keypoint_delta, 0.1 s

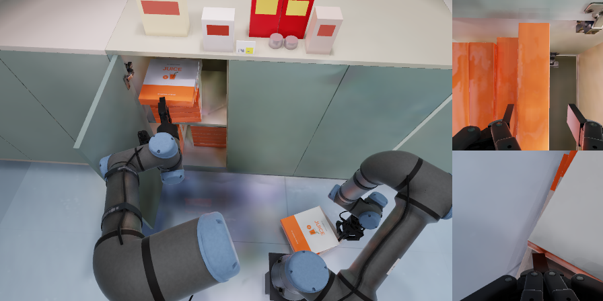R 577 1361 295, -33 86 -38, -75 0 66, 0. L -235 761 664, -21 -3 98, -2 -100 -3, 56. Camera 1454, 0 86 52, 100 0 0

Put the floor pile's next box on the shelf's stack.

R487499490496500504503500498 L497486499500505501500496500
